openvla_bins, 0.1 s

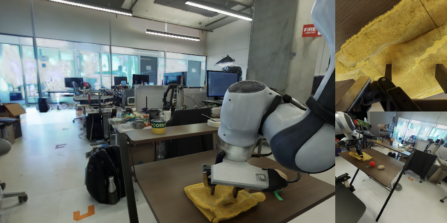R 171 248 516, 1 88 47, -99 -6 14, 62. Camera 355, 2 -98 -17

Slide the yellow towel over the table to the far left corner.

115 129 120 128 128 128 172
